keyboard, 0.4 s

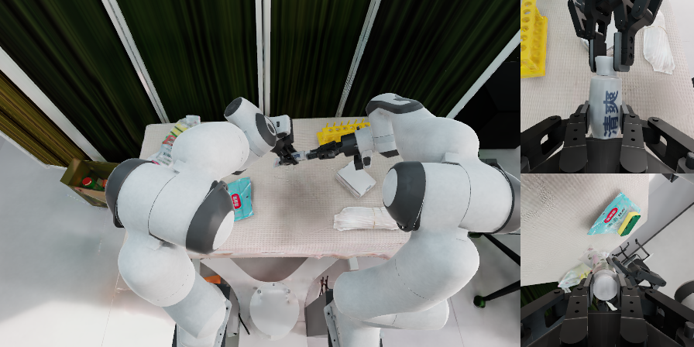R 175 873 571, -91 42 -1, -27 -60 -76, 26. L 112 894 575, 60 80 0, 0 0 -100, 31. Camera 1098, -1 87 49, 100 1 0

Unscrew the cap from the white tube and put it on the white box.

R> d1 i32 q15 x26 L> a2 f1 s1 x31
